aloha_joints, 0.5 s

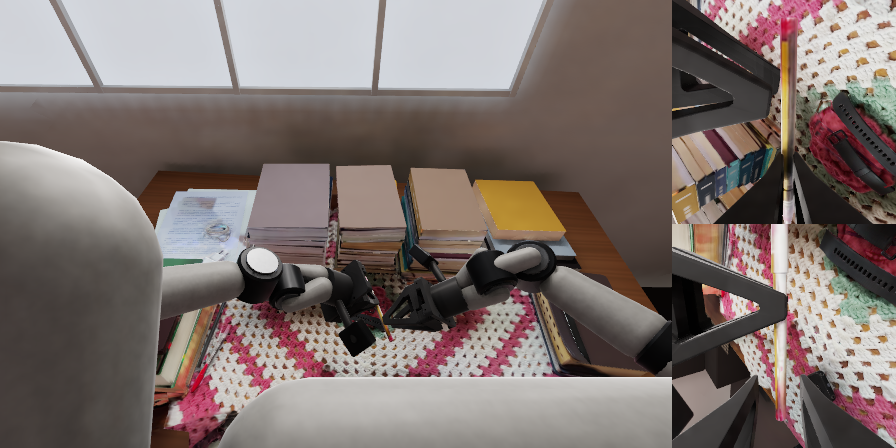R joints -2 51 -27 -119 96 60 9, 347 -43 130, -4 78 -63, 18 -61 -77, 26. L joints -32 50 -69 -109 -59 -16 -19, 390 -11 123, 19 -68 -71, -20 68 -71, 5. Torso joints 720. Base. Camera 61 61 672, 69 0 -72, 0 -100 0
[-0.557, 0.880, -1.201, -1.902, -1.025, -0.288, -0.328, 0.06, -0.029, 0.895, -0.472, -2.085, 1.676, 1.053, 0.153, 0.29, 0.720, 0.000, 0.000, 0.000]

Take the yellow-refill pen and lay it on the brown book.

[-0.557, 0.880, -1.200, -1.902, -1.025, -0.288, -0.328, 0.00, -0.082, 0.889, -0.566, -2.042, 1.643, 0.991, 0.122, 0.31, 0.720, 0.000, 0.000, 0.000]
